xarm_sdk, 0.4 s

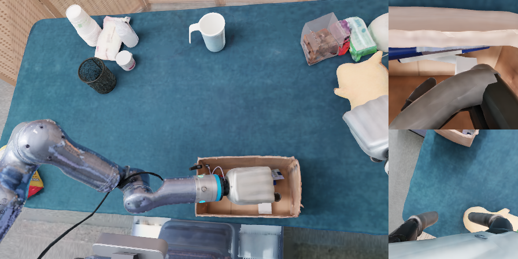R 333 -400 237, -9 -4 -99, 88 47 -10, 45, tips -14 94 121, -31 132 144, -34 76 91, -46 75 79, -60 76 58. L 217 -196 81, -21 -7 -98, 13 -99 5, 46, tips 3 91 121, 20 136 140, 25 79 87, 42 76 78, 55 79 64. Camera 161 -191 859, 27 21 -94, 11 -98 -18
right.set_servo_cartesian([332.7, -400.1, 237.3, -174.2, -0.2, 117.9])
right.set_gripper_position(370)
right.move_thumb(-14.2, 93.5, 121.2)
right.move_index(-31.4, 131.8, 143.9)
right.move_middle(-33.7, 76.0, 90.7)
right.move_ring(-45.6, 74.6, 79.4)
right.move_little(-60.3, 76.1, 58.2)
left.set_servo_cartesian([216.7, -195.8, 80.8, 177.3, 12.4, 7.0])
left.set_gripper_position(376)
left.move_thumb(3.2, 91.2, 120.6)
left.move_index(19.8, 136.1, 139.7)
left.move_middle(25.1, 79.4, 87.1)
left.move_ring(41.6, 76.2, 77.9)
left.move_little(55.3, 78.6, 63.9)

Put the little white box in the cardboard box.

right.set_servo_cartesian([332.7, -400.2, 237.1, -174.2, -0.3, 117.9])
right.set_gripper_position(397)
right.move_thumb(-14.1, 93.7, 121.0)
right.move_index(-31.4, 131.0, 143.8)
right.move_little(-60.4, 76.1, 58.3)
left.set_servo_cartesian([221.9, -135.3, 165.7, 177.3, 12.4, 7.5])
left.set_gripper_position(431)
